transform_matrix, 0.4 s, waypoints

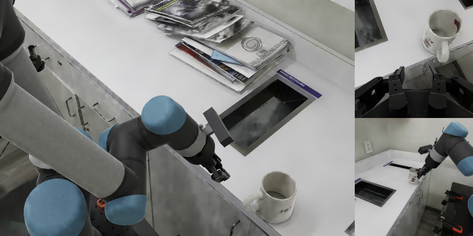R 381 -71 149, 47 -16 -87, -31 -95 1, 42. Camera -92 -488 1020, 42 52 -74, 77 -63 0
matrix: 0.824 -0.313 0.472 0.381 -0.268 -0.950 -0.161 -0.071 0.499 0.006 -0.867 0.149; gripper: 0.042

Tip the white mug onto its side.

matrix: 0.817 -0.323 0.478 0.375 -0.276 -0.946 -0.168 -0.143 0.507 0.005 -0.862 0.135
